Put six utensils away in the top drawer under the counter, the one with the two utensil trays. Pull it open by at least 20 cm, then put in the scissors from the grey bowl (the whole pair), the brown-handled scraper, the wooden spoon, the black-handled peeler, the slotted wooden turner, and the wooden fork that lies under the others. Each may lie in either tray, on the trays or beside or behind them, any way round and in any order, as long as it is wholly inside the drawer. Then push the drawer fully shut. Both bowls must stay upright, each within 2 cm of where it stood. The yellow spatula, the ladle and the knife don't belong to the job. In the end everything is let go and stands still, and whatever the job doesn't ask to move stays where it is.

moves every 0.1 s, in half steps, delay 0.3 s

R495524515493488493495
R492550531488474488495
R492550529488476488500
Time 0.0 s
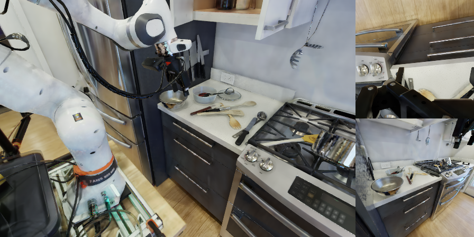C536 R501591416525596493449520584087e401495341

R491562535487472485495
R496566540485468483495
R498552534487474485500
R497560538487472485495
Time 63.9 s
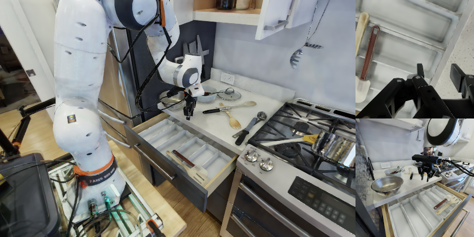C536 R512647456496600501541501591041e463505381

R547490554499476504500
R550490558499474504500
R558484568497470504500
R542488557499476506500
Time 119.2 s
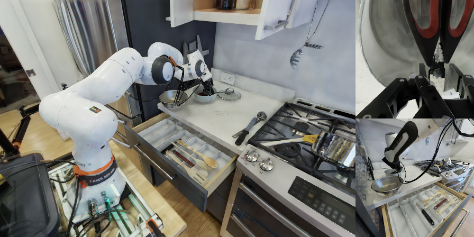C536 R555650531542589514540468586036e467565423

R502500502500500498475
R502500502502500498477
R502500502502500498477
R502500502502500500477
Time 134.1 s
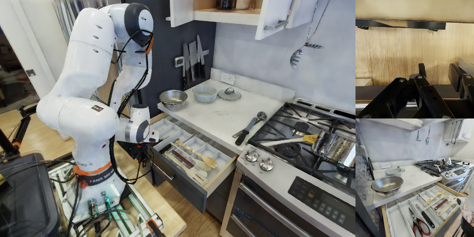C536 R446688406491599491430500572037e453520410

hold
hold
hold
hold
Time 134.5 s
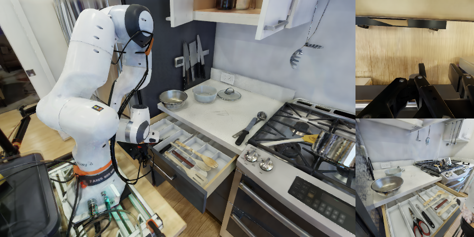C536 R446689406491599491430500571037e453521410

hold
hold
hold
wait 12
R514500513502500498500
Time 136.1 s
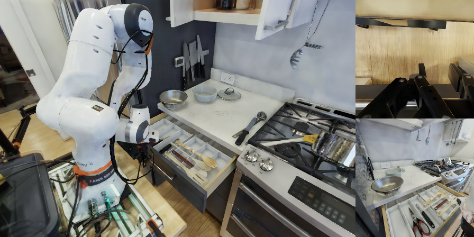C536 R446688406491599491430500571037e453521410

R526500525505500497500
R538502538507500495500
R546504545507500493500
R555506553508498489500
R563506563510498488500
R582506581513500484500
R596506596518500481500
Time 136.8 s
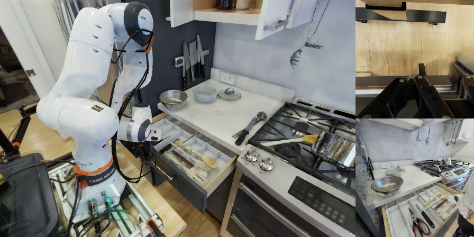C536 R450688409493600494430499571037e453520409

R591506591518500483500
R594508595518500481500
R592510595518500481500
R580512584516500483500
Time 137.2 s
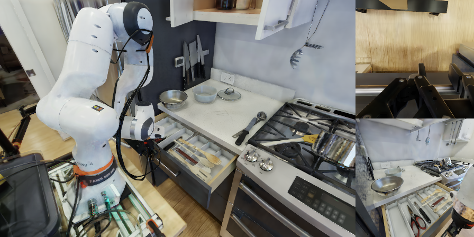C536 R457688416497600498430500571037e453520409

R579516586516498483500
R581516587516498483500
R574518581515498485500
R577518586515498485500
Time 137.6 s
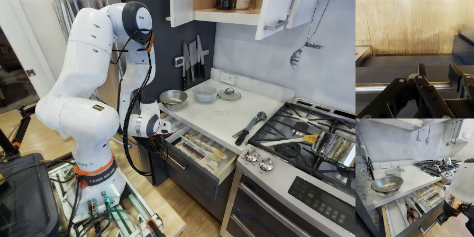C536 R467686426505600505431500572037e452520410

R583518589516498483500
R578516584515496485500
R583516589516496483500
R586516594518498481500
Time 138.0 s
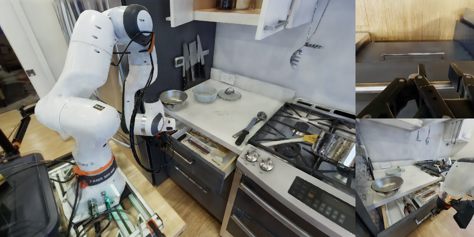C536 R476687434510599510431500572037e452523412

R579516586516498483500
R583516589516498481500
R586514592518496481500
R577514586516496483500e511552529
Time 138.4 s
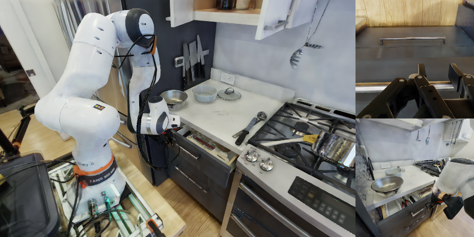C536 R485687443516597516431499572037e453526414

R581514589516496483500
R583514589518498483500
R565514576515498487500
R562514571514498488500
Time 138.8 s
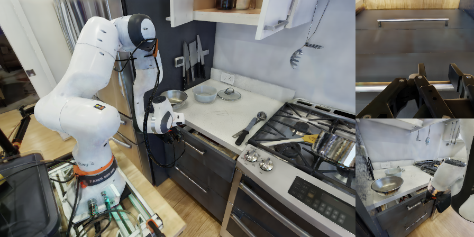C536 R494687452522595522431500572037e453530417

R556514568512496490500
R544514555510496492500
R543514553507496493500
R541514551505496495500
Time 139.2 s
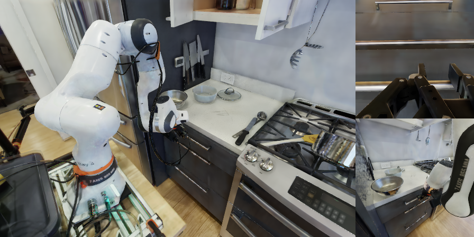C536 R502687459527593526431500572037e455533418

R539514550505496497500
R533514543
R531514541
R527514540
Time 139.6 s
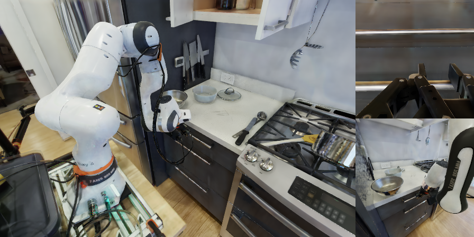C536 R506687463529592528431500572037e456535419

R529514542
R532512547
R535510551505496497500
R537508554505496497500
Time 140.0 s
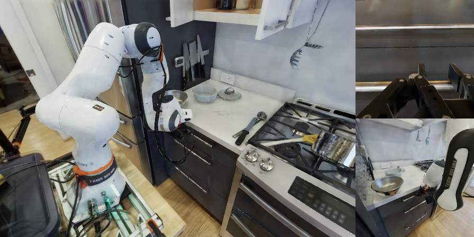C536 R508687465529592528431500572037e457536419

R535508553507496495500
R535506553507496495500
R535504551507496495500
R535504551507496495500
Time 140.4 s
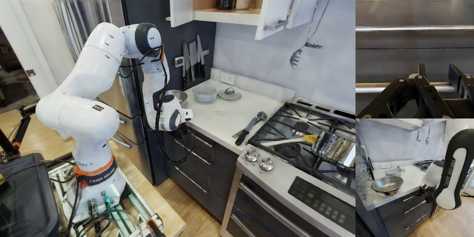C536 R508688465528592526431501572037e458536418

R533504551507496495500
R533504551509496496500
R533504551509496496500
R533504551509496496500
R533502551507496495500
R533502551507496495500
R533502551507496495500
R515498529507496495500
